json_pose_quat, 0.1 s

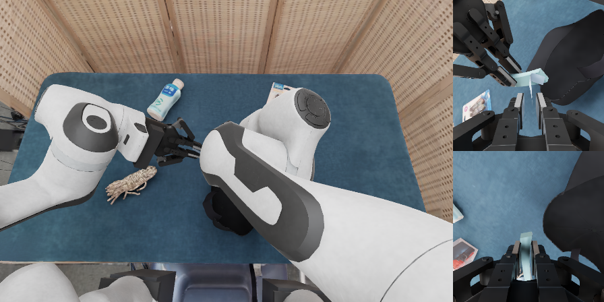R 400 -2 222, 13 40 -91, -76 -55 -35, 11. L 390 78 239, 4 -76 -65, -71 44 -55, 14. Camera 145 -16 843, 38 2 -92, 7 -100 1
{"right": {"position": [0.400, -0.002, 0.222], "rotation": [0.212, -0.880, 0.423, 0.029], "gripper": 0.011}, "left": {"position": [0.390, 0.078, 0.239], "rotation": [0.141, 0.357, -0.836, 0.392], "gripper": 0.014}}

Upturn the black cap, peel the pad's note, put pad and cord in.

{"right": {"rotation": [0.212, -0.881, 0.423, 0.028], "gripper": 0.000}, "left": {"position": [0.389, 0.077, 0.235], "rotation": [0.137, 0.359, -0.834, 0.397], "gripper": 0.000}}
